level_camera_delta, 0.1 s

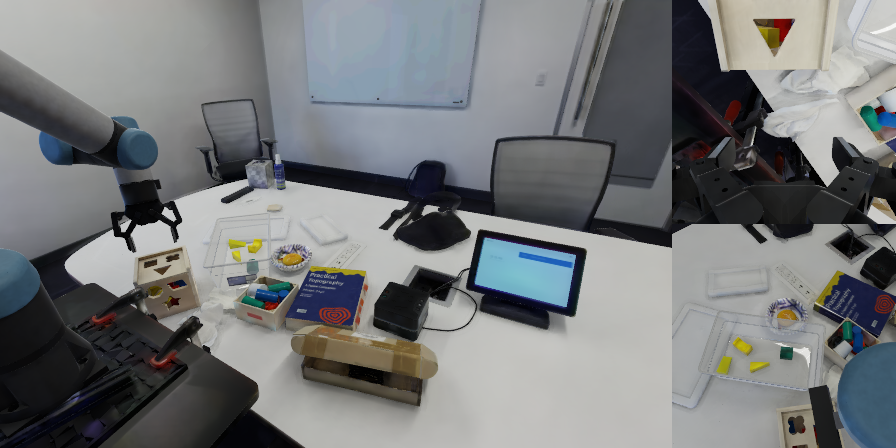R -463 405 690, 14 95 -27, 89 0 46, 85. Camera 656, -2 47 88, 100 3 0

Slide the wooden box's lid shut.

done
